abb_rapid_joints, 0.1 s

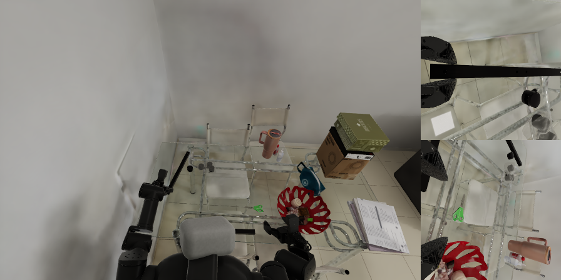R joints 18 -7 -28 -153 19 71 61, 379 -341 222, 79 21 -58, 26 -96 0, 92. L joints -37 16 -8 -68 -1 63 -24, 637 300 30, 56 -14 -82, -23 -97 1, 25. Camera -119 -22 1303, 70 3 -71, 6 -100 1
T_ROB_R: MoveAbsJ [17.6,-7.4,-28.4,-153.1,18.8,70.8,60.9], vmax, fine, tool0;
T_ROB_R: g_MoveTo 92.4;
T_ROB_L: MoveAbsJ [-36.9,16.3,-7.8,-68.2,-1.4,62.6,-24.4], vmax, fine, tool0;
T_ROB_L: g_MoveTo 25.2;

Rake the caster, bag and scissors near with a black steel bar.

T_ROB_L: MoveAbsJ [-46.0,16.0,-13.1,-53.0,-2.4,54.5,-28.4], vmax, fine, tool0;
T_ROB_L: g_MoveTo 0.0;
